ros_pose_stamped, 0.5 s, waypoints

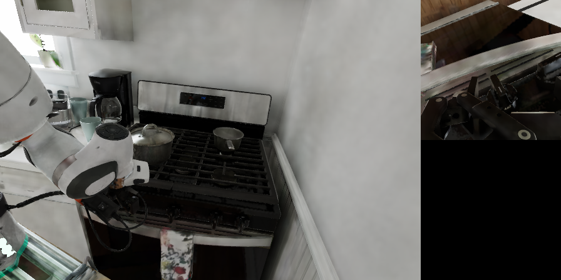R 264 -152 7, 20 27 -94, 2 96 28, 88. Camera -118 -605 525, 85 33 -42, 40 -91 9
pose: {position: {x: 0.2645, y: -0.1522, z: 0.0070}, orientation: {x: 0.022, y: 0.985, z: 0.141, w: 0.100}}
gripper: {position: 0.0879}

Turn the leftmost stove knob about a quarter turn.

pose: {position: {x: 0.2624, y: -0.1585, z: 0.0058}, orientation: {x: 0.024, y: 0.986, z: 0.141, w: 0.091}}
gripper: {position: 0.0878}
